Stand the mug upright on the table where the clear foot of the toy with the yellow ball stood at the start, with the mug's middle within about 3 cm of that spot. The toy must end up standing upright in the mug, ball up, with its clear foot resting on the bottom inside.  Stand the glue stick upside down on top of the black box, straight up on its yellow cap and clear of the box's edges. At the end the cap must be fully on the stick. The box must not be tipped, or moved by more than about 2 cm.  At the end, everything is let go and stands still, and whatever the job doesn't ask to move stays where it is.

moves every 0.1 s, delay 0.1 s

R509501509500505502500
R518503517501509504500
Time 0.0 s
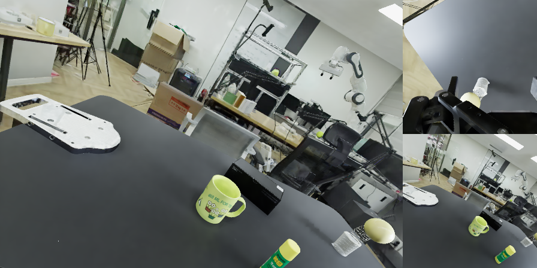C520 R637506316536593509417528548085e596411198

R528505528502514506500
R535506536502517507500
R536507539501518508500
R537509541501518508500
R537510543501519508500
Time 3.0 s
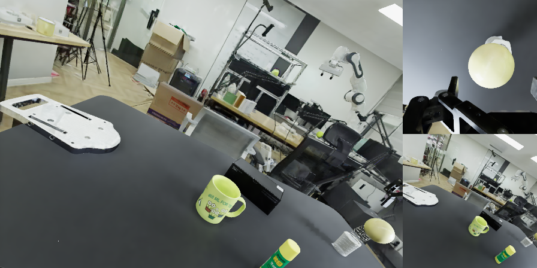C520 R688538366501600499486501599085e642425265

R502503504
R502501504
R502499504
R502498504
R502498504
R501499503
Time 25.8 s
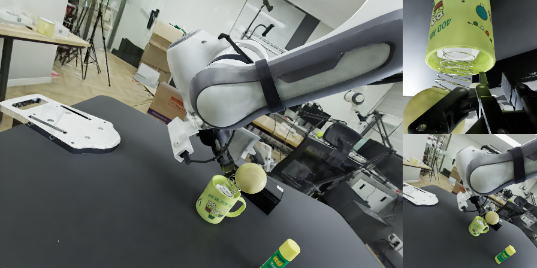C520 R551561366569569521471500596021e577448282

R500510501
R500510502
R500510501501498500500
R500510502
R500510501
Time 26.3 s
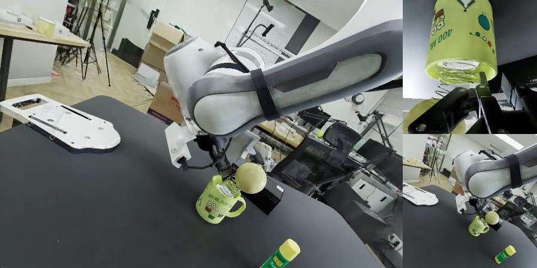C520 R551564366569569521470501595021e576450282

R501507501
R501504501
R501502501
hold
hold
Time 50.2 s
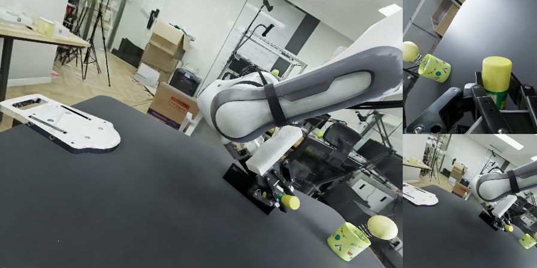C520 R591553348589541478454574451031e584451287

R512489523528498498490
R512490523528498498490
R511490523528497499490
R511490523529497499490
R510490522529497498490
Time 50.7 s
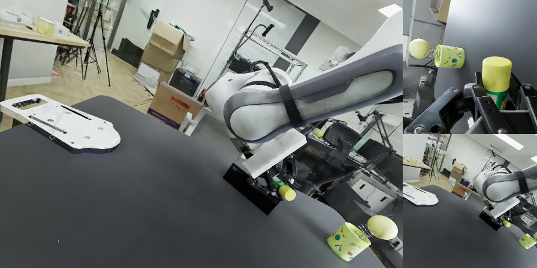C520 R593551358588547492453586481031e585447285

R509490522529498498490
R508490522529498498490
R508491522528497498490
R508491522528497498490
R508491522528497498490
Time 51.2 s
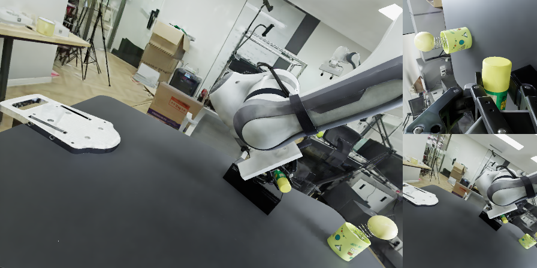C520 R594550368588546508453587515031e585444284

R507492522528497499490
R506492523528497499490
R506493523528497499490
R506493523528498499490
R505495523528498498490
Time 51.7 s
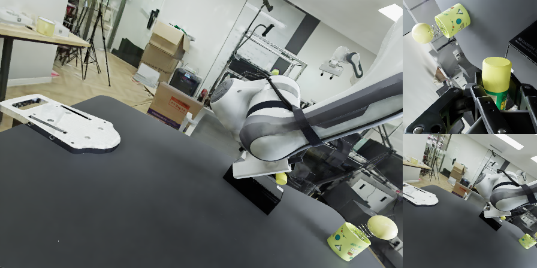C520 R596548378588540524453574548031e584445283

R504498524528498498490
R504501525528497498490
R503503526528497498490
R502503528527498499490
R501504530527498499490
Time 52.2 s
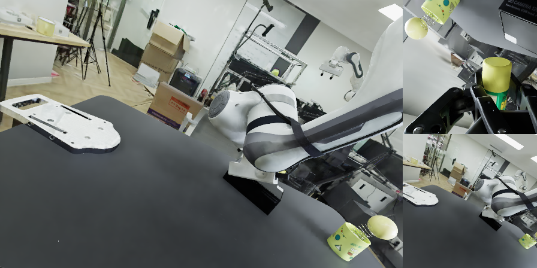C520 R598546386589530534454555570031e582447284

R501504531527498499490
R501504532528498498490
R501504531528498498490
R501505531528499497490
R501505530528499497490
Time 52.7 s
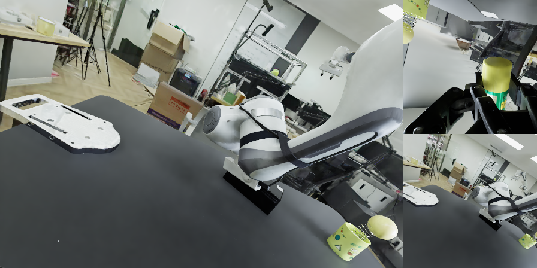C520 R600546395589519542454525585031e579455286

R500514527525500497490
R500522523521499496490
R499523518515499496490
R499523512509499496490
R499521508505499496490
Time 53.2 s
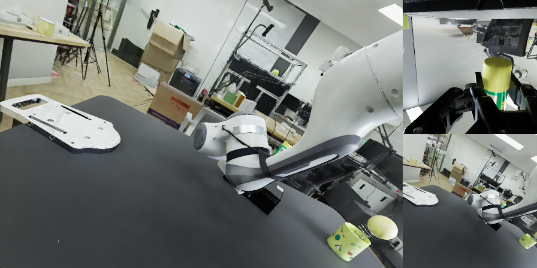C520 R600551403589508544455501590031e576467290

R499517506502499496490
R500514505501499496490
R500511503501499496490
R501510502501499496490
R501511502500499497490
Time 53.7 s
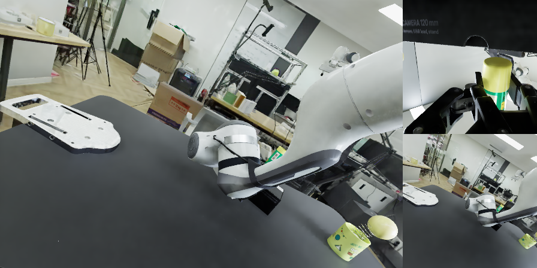C520 R600557404589506544456499590031e575475291

R501511502500499497490
R501512501500499497490
R502510501500499497490
R502508501500499497490
R502505501500499497490
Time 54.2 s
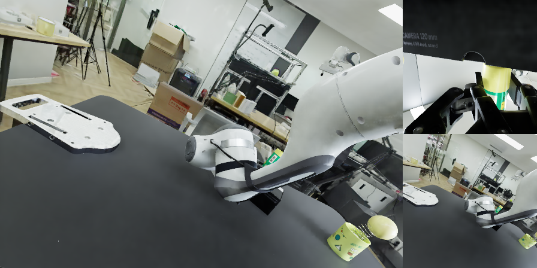C520 R599560404589506544456499590031e575477291

R502503501500499497490
R502503500500499497490
R502503500499499497490
R502503500499499497490
R502503500
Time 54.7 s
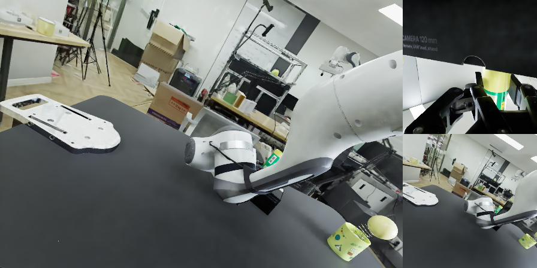C520 R600561404589504545455499589031e575478291

R501502500
hold
hold
hold
hold
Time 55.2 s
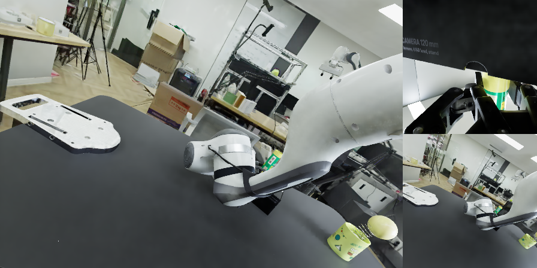C520 R600561405589503545454500589031e575479292

hold
hold
hold
hold
R500499500500500500529
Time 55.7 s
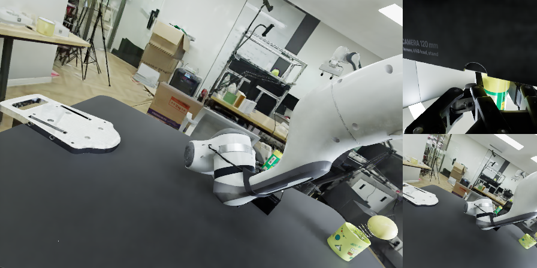C520 R600561405589503545455500589031e575479292

R500499500500500500529
R500499500500500500529
R500499500500500500522
R500500499500500500513
hold
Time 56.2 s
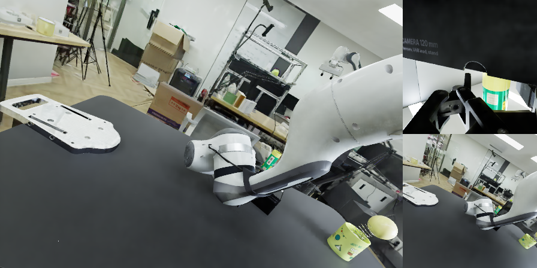C520 R600561405589503545455500589058e575479292

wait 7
R491497495
R482494491
R471489485
R465486482
R472488484
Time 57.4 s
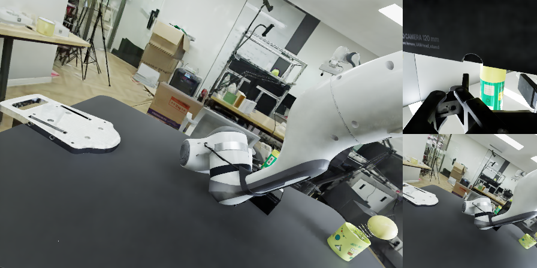C520 R595560403589502546454499589060e574479291

R474482482499501501515
R476476480498501501515
R480474481498502501523
R483474482498502501514
R491483486498502502510
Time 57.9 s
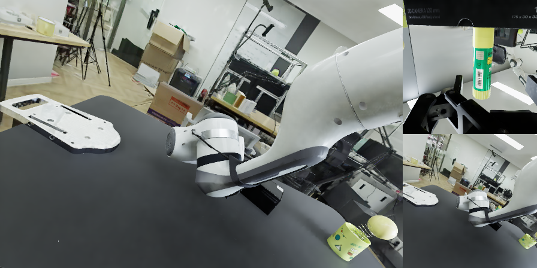C520 R584552399588501547453499588078e570475288

R498492489498502502500
R503498491
R505501492
R505502493
R504501494
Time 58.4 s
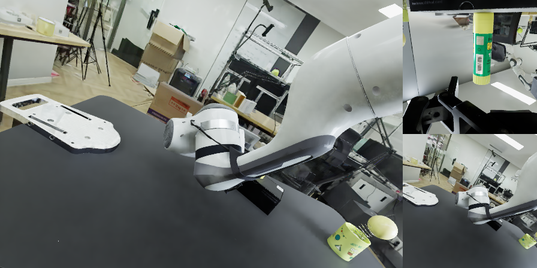C520 R581549397588502547453500589085e569471286

R503500495
R502499497
hold
hold
hold
